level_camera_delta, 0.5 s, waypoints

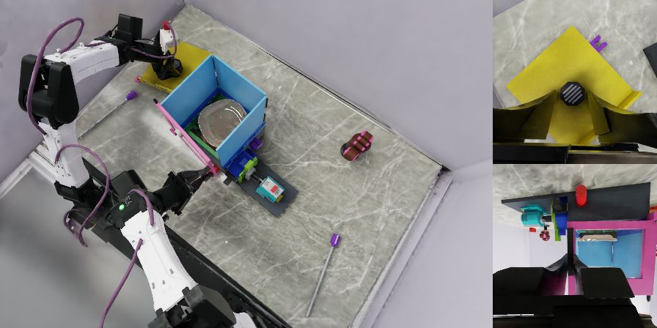R -122 714 148, 51 72 46, -67 0 74, 12. L -256 842 581, 71 65 29, 38 0 -93, 68. Camera 883, 0 97 25, 100 0 0

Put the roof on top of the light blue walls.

R500501500499499499488 L500500500500500500462
